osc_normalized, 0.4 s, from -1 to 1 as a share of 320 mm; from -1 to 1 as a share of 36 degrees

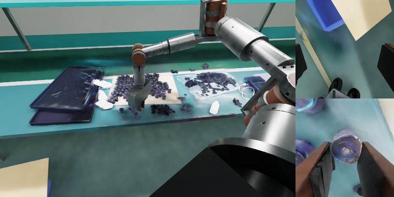R 584 -321 30, 0 0 -100, 39 -92 0, 21. L 563 459 -35, 24 2 -97, 64 -76 15, 72. Base. Head -35 43. Camera 138 -45 582, 59 -43 -68, -58 -81 0

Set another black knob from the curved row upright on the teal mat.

[0.003, 0.002, -0.019, -0.001, 0.004, 0.001, 0.04, 0.000, 0.000, 0.000, 0.000, 0.000, 0.000, -1.00, 0.000, 0.000, 0.000, 0.000, 0.000]
